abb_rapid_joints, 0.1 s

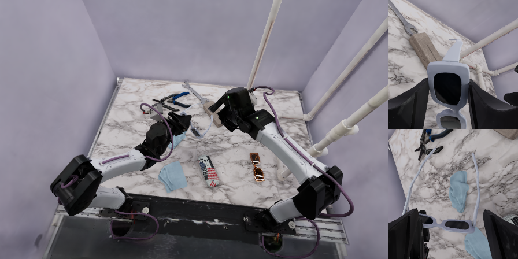R joints 36 86 82 -35 13 65, 355 -54 258, 73 27 -62, -29 -71 -64, 80. L joints -37 75 32 40 -21 -48, 350 84 222, 96 -29 -5, -17 -67 72, 45. Camera -158 10 923, 54 3 -84, 9 -100 2
T_ROB_R: MoveAbsJ [35.6,86.4,81.6,-34.7,12.7,65.2], vmax, fine, tool0;
T_ROB_R: g_MoveTo 80.3;
T_ROB_L: MoveAbsJ [-37.3,74.7,32.2,39.7,-20.6,-48.2], vmax, fine, tool0;
T_ROB_L: g_MoveTo 45.3;

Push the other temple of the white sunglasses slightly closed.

T_ROB_R: MoveAbsJ [37.9,76.6,62.6,-2.7,8.9,43.7], vmax, fine, tool0;
T_ROB_R: g_MoveTo 71.2;
T_ROB_L: g_MoveTo 0.0;
